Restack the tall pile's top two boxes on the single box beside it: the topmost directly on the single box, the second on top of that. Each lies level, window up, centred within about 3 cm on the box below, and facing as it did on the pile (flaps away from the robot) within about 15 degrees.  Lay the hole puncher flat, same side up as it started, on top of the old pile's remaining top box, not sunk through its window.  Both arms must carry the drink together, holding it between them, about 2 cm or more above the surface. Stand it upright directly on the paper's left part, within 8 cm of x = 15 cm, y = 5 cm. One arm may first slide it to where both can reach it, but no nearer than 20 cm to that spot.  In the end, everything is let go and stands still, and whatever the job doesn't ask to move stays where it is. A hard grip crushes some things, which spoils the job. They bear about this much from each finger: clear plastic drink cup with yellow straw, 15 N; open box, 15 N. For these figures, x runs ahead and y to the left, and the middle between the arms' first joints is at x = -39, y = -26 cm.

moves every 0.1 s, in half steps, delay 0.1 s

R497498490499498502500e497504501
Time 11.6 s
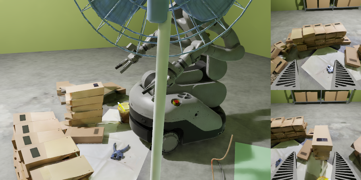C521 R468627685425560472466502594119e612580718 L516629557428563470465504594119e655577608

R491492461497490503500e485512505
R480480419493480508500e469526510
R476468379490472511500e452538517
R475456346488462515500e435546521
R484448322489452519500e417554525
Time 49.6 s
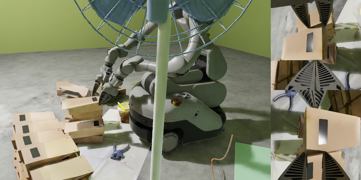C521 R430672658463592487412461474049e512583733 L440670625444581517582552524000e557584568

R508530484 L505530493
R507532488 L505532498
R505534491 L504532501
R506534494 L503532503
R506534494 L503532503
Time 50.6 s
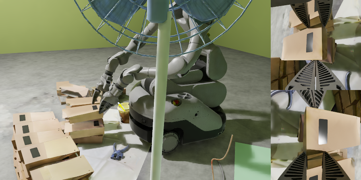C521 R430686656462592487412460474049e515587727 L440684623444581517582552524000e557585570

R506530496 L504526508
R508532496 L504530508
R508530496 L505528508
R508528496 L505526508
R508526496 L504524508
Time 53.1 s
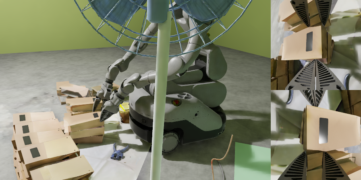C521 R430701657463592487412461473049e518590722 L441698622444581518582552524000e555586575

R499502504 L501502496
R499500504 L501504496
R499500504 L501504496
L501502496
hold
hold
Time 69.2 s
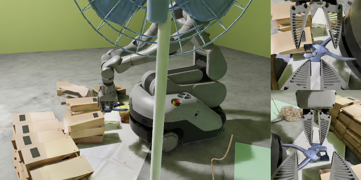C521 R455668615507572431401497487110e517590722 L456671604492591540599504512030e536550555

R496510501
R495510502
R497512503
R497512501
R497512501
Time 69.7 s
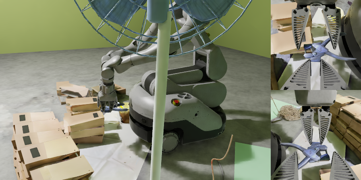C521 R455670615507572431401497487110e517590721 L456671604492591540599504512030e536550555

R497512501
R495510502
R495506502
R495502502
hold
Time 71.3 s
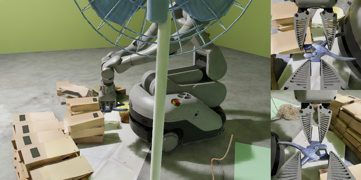C521 R455672615506572431401496487089e518590721 L456671604492591540599504512030e536550555

R502500501500500500493
R500500500500500500493
R500500500501500498493
hold
hold
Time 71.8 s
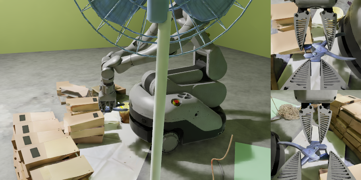C521 R455671615506572431401496487089e518590721 L456671604492591540599504512030e536550555

hold
hold
L499500497499500502540
L499500497499500502540
R501500498497500501486 L501502498500500500528
R501498498497500501493 L503502499500498500506
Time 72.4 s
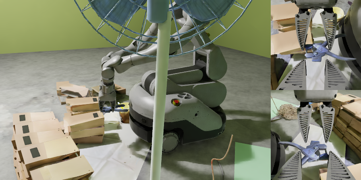C521 R455672615506572431401497487086e517590721 L455671604491591540599505512068e536550554

R501498498500500500493
R498498499500500500493
hold
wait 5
R490496498496508501490e509504505
R465490502490530498490e533514516
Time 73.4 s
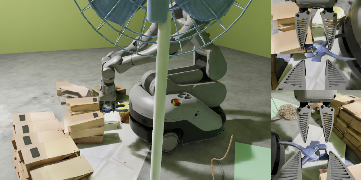C521 R454671614505571430401496489086e520591722 L456671604491591540599505512068e536550554

R437490526486554497490e561524531
R428504570488568493490e583528541
R416508610492574497490e588522545 L511502506
R420516633502566501490e578514543 L523506506500504494500
R475526597504540495486e555508530 L521506507502504494500
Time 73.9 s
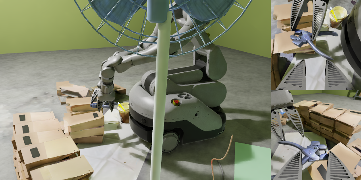C521 R434668632467564431410499543083e533595729 L455671604490591540599505513068e536550554

R507522545502516494493e527504514 L504502501
R505508515501504498493
R500502506502500501493 L503500503
R498502506 L503500503
R499502504
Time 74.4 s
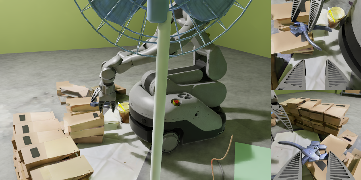C521 R435671637464566434412500548083e538596732 L455671604491591540599504513068e536550554

hold
hold
R465498526502512501490e496500494
R387494589504542499490e484502479
R323492666506572496490e471504462
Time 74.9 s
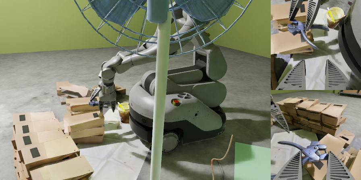C521 R424670645455567440419499559083e537596730 L456671604491591540599504512068e536550554

R327502710507584492490e464502453
R384516698505574487490e467500456
R447520630502548488490e477500470
R485512548498520493490e488500485
R499502502
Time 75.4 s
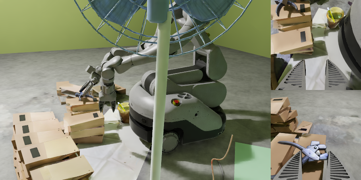C521 R398672684437573472459499591083e531596723 L456671604491591540599504512068e536550554

hold
hold
R497498497
R499498497
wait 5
R500506500
R498512499
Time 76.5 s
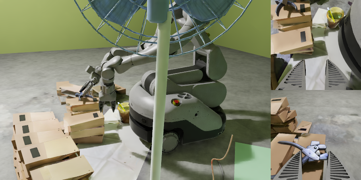C521 R398673684437573472459500591082e531596722 L456671604491591540599504512068e536550554

R498514499502500501490
R499512497
R498512499
R497512501
R499510497504498501490
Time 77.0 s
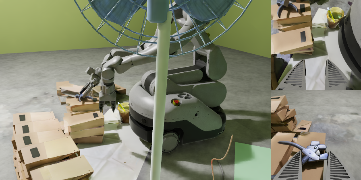C521 R398676684437573472460500591082e531596722 L456671604491591540599504512068e536550554

R499510497
R497510497
R498510499
R499510497
R499510497501500503490
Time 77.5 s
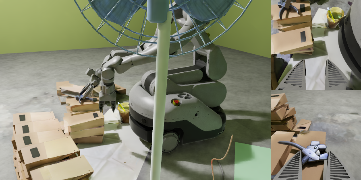C521 R398678684437573473459499591082e531597721 L456671604491591540599504512068e536550554

R499510497
R501512498
R502514501
R503512499504498501490
R503508499
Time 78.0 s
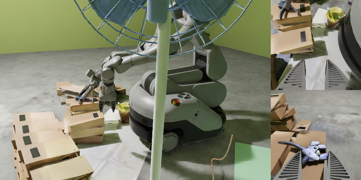C521 R397679684436572473459498591082e531597720 L456671604491591540599504512068e536550554

R503506499
R504506499
R504506499
R503506499
R503504499
R503504499
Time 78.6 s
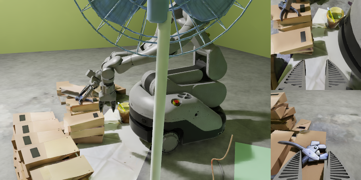C521 R397680684436572473459497591082e531597720 L456671604491591540599504512068e536550554

R503502499
hold
R502502501500500500524
R502502501500500500524
R502502501500500500517
hold
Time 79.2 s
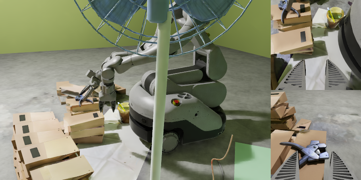C521 R398680684436572473459497591104e531597720 L456671604491591540599504512068e536550554

hold
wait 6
R499486502
R499474504
R500470506
R501470509
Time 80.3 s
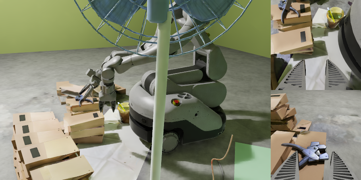C521 R398677684436572473458497591104e532597721 L456671604491591540599504512068e536550554

R501470509
R501470509
R502472507
R502470507
R502480507
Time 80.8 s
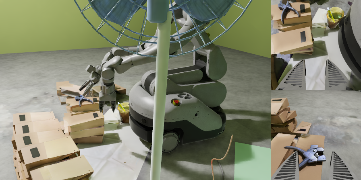C521 R398669684436572473458497591104e532596723 L456671604491591540599504512068e536550554

R501492504
R501500504
hold
hold
hold
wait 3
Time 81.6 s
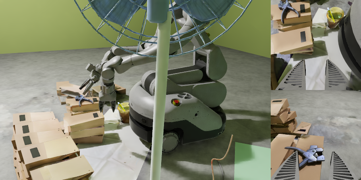C521 R398668685436572473459497591104e532596725 L456671604491591540599504512068e536550554

hold
R497496501e496498505
R492494504503492503500e495492519
R488494509508484507500e490486539
R488494517513476511500e489476560
R489494530515472512500e488466574
R498500548517468511500e486454586
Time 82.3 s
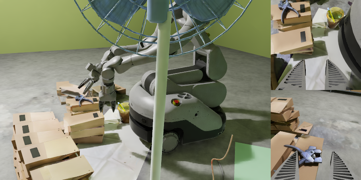C521 R396667688436570468446489583104e530591735 L456671604491591540599504512068e536550554

R510508567521466507500e486442593
R519510590524466504500e488432593
R525508609526466503500e489422590
R532506622525468501500e494416583
R537500628524474498500e496416571
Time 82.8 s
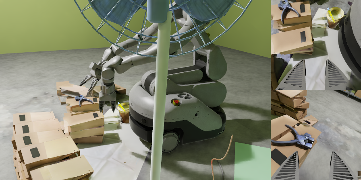C521 R402670708444575464425474561104e527575755 L456671604491591540599504512068e536550554

R535494627522478497500e498420559
R534490612520482497500e500430547
R525488590516486497500e501444532
R520494556510490497500e500466519
R508496524e500486506
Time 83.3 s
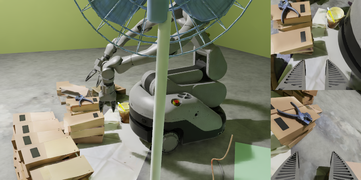C521 R409668732451582469417468545104e527561766 L456671604491591540599504512068e536550554

R503498503
R505502498
R505502498
R503502497
R504502495
R503502497
hold
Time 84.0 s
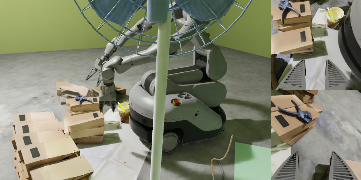C521 R409667733451582468417468545104e528559767 L456671604491591540599504512068e536550554

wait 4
R516516497e504502501
R551554493499498496500e513504505
R603598492497496490500e524504509
R644622495493496489500e535502515
R677628504493500489500e543498517
R695616519494504487500e546492521
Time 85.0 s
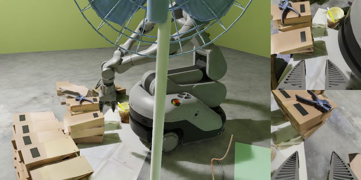C521 R439692731459584465414476544104e534560770 L456671604491591540599504512068e536550554

R698596529492508487500e544488520
R681570540493512489500e540486519
R638542541496512492500e531484515
R585522529499508496500e518488509
R529506513e507494505
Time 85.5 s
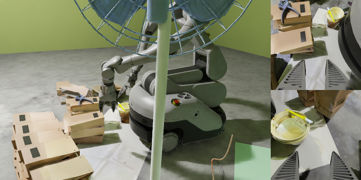C521 R480709739464586464415486551104e543557773 L456671604491591540599504512068e536550554

R501498504
R497498503
R493498502
R493498502
R495498502
R495498502
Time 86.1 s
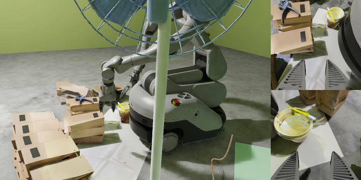C521 R480709739464586464416486552104e543557774 L456671604491591540599504512068e536550554

hold
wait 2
R503502497e498500499
R510508489499502497500e497504497
R523514477496504494500e493506495
R532522465494506494500e490510492
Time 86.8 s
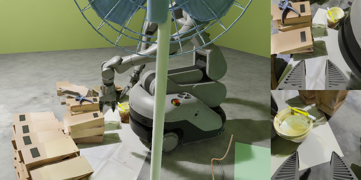C521 R483711739465587465416488553104e542557773 L456671604491591540599504512068e536550554

R532522452494506494500e486512491
R529518444492508493500e481512489
R533518450494508494500e477510487
R526514452496506494500e475508487
R517510453495504496500e472506488
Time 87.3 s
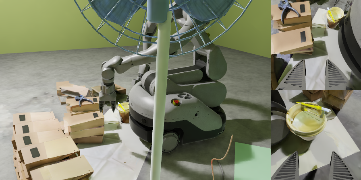C521 R495717731469588464420496559104e539559771 L456671604491591540599504512068e536550554

R519508466498504495500e472504488
R510504474497502497500e476500489
R502500477499502497500e479500493
R498500487e487500495
R497500490e492500497
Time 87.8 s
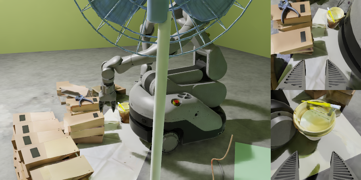C521 R500718726471589464421500562104e535559770 L456671604491591540599504512068e536550554

R503502497
R503502499
R504502499
R504502499
hold
hold
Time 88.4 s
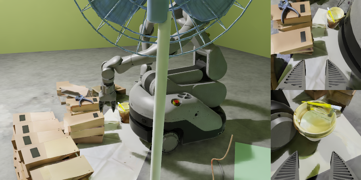C521 R500719726472589464421500561104e534560769 L456671604491591540599504512068e536550554

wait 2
R495506492500500500460 L504504508498500499460
R489514483500500500460 L508510518498498499460
R486518480500500500475 L509514522497498501460
R482518479 L514520520498498499475
R483514481 L514518514498498499483
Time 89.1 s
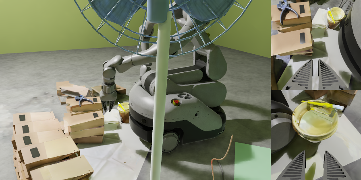C521 R498722723472589464421500562060e533562767 L457673608490591539599505513000e536551555

R486514480 L512516515
R484516479 L513518517498496499500
R482518479 L514520520
R482518479 L514518520498496499500
R486516480 L511516517
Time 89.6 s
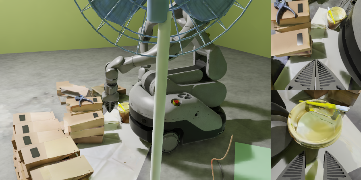C521 R494726719472589464421500562060e531566764 L459676612489592538599505516000e537554555

R487510483 L513516517
R488508485 L513518522499498502500
R486506484 L515520524
R486506484 L518522521498496499500
R489504490 L512516513
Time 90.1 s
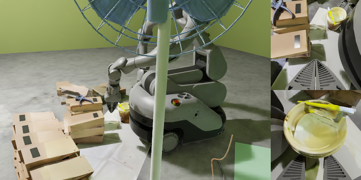C521 R492728715472589464421500562060e530569762 L461679617488592538598506518000e538556556

R483502488500496500500 L512514515
R476500483500494500500 L511514517
R470498478500492500500 L512518519498498499500
R466498477499492502500 L512518519
R468498478499492502500 L512516519498498499500
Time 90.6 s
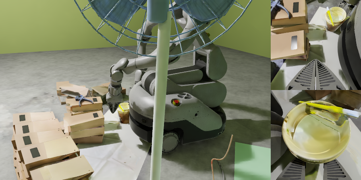C521 R488728712474589463419500558060e528570760 L463682622487592537598506519000e539559557

R470498476499490502500 L512516519497496501500
R473498475499488502500 L512518519
R472496473499490502500 L514520520
R472498473500490500500 L513518517
R473498473500490500500 L513518517498498499500
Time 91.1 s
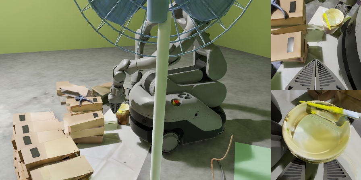C521 R483728707477589461414500551060e525571758 L465685626486592536598507521000e539561559

R474498472499488502500 L513520517
R477498470499488502500 L512520519498498499500
R477498468500488500500 L513522517
R477496468500488500500 L513522517498498499500
R480496474499488502500 L512520513
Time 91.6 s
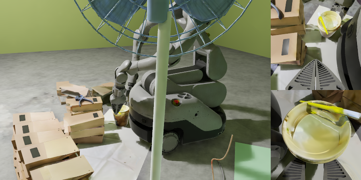C521 R478728701481589459409500542061e521573754 L467689631486593535597507522000e539564562

R482498472499488502500 L510520512
R486498469498488499500 L509524512498498499500
R486498467498488499500 L510524514
R484498469500488500500 L512524515
R486498469500490500500 L510522512500498500500
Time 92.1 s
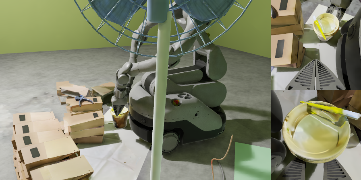C521 R475728695485589457406500533061e519574751 L469694635485593534597507523000e539567565

R486498469499490502500 L510524512
R489500471499490502500 L509524510
R489500471500490500500 L507522511
R491500473500490500500 L507520511
R491498478500492500500 L507518511
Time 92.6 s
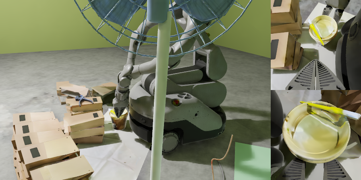C521 R473728689488589456403500526061e516576747 L470698637485593534597507524000e539569568

R492498480500492500500 L507516509
R493500483500494500500 L506514506
R495500485 L504514506
R497500486500496500500 L504514506
R495498485500494500500 L504512506
